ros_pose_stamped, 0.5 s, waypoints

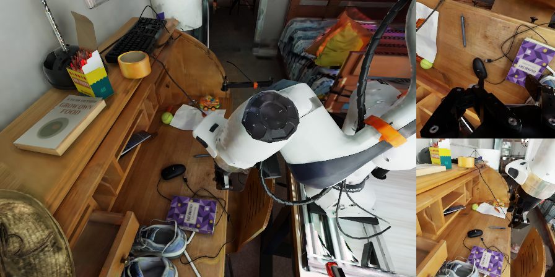R 378 104 455, 26 -37 -89, -28 85 -44, 65. Camera 327 443 925, 15 -68 -72, -98 -21 0
pose: {position: {x: 0.3785, y: 0.1038, z: 0.4546}, orientation: {x: -0.169, y: 0.958, z: -0.212, w: 0.097}}
gripper: {position: 0.0654}

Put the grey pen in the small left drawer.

pose: {position: {x: 0.4341, y: -0.0543, z: 0.3241}, orientation: {x: -0.171, y: 0.972, z: -0.067, w: 0.148}}
gripper: {position: 0.0323}
